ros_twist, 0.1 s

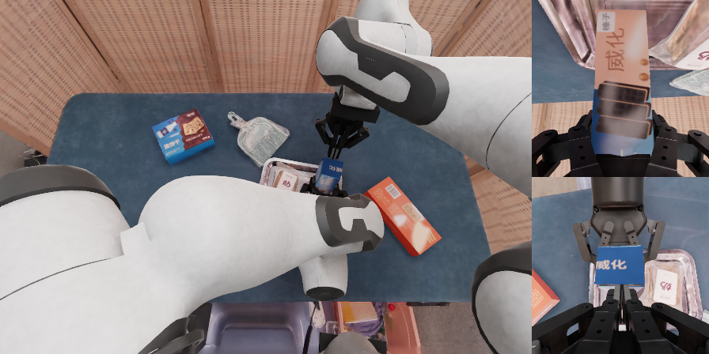R 482 -135 220, -49 4 -87, 9 100 0, 1. L 436 -133 117, 85 -6 -52, 7 100 0, 48. Camera 161 2 839, 35 3 -93, 12 -99 1

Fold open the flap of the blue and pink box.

right_twist: {linear: {x: -0.007, y: -0.001, z: 0.027}, angular: {x: 0.00, y: 0.00, z: 0.00}}
right_gripper: {position: 0.000}
left_twist: {linear: {x: 0.000, y: 0.000, z: 0.000}, angular: {x: 0.00, y: 0.00, z: 0.00}}
left_gripper: {position: 0.048}
